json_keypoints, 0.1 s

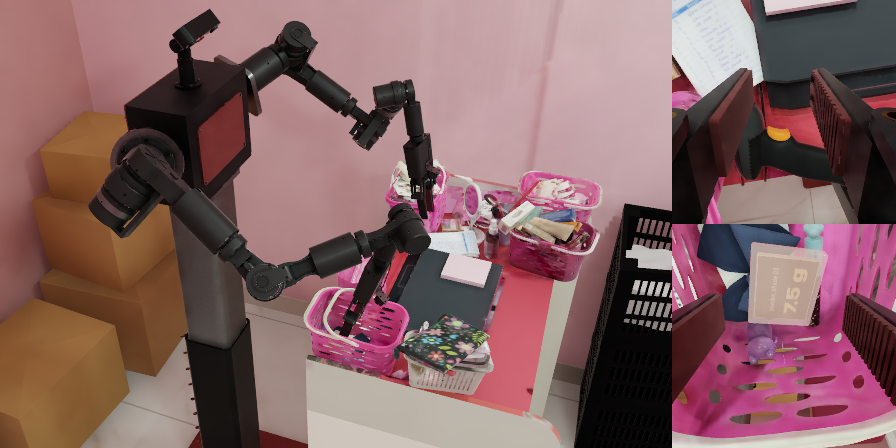R 442 -208 112, -30 -2 -95, -6 -100 4, 70. L 510 249 179, 21 -4 -98, -16 -99 1, 35. Camera 869 -1471 1321, -29 77 -56, 94 35 0
{"right": {"points": [478.3, -205.2, 226.4, 444.5, -162.7, 110.3, 439.0, -252.9, 114.1]}, "left": {"points": [485.2, 253.6, 296.0, 505.9, 221.3, 178.9, 514.8, 275.9, 178.6]}}

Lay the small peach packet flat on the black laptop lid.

{"right": {"points": [460.1, -205.9, 186.0, 424.6, -163.3, 70.2, 418.6, -253.8, 74.4]}, "left": {"points": [485.2, 253.6, 296.0, 505.9, 220.7, 179.0, 515.0, 276.5, 178.6]}}
